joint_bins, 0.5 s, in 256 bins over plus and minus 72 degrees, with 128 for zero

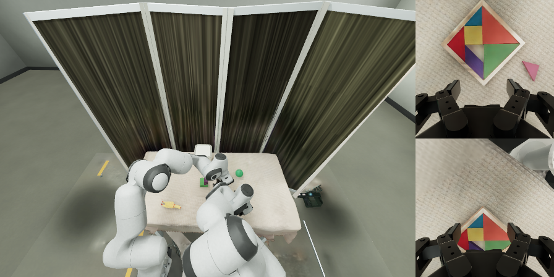R joints -51 -32 77 -172 81 148 54, 299 -221 73, 14 8 -99, -51 86 0, 70. L joints 3 36 -45 -117 24 138 48, 422 -148 71, -13 -8 -99, -52 86 0, 70. Camera -110 -56 1147, 69 2 -72, 2 -100 0

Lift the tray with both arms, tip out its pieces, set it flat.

79 146 177 137 154 147 101 211 122 137 136 130 135 135 125 210
